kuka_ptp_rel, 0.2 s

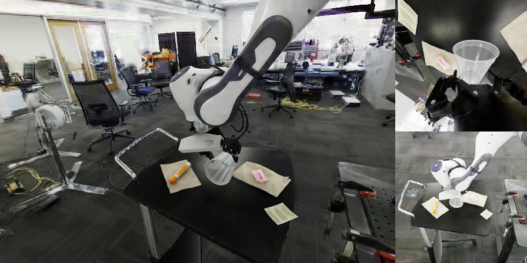R joints 18 35 -17 -107 -10 124 98, 563 -41 47, -27 -30 -91, 96 -3 -27, 81. Camera 370 540 443, 41 -81 -42, -90 -43 -5

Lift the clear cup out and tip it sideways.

PTP_REL {A1 -0.43, A2 0.05, A3 0.20, A4 0.29, A5 0.55, A6 -0.27, A7 -0.74}
GRIP(84.2)
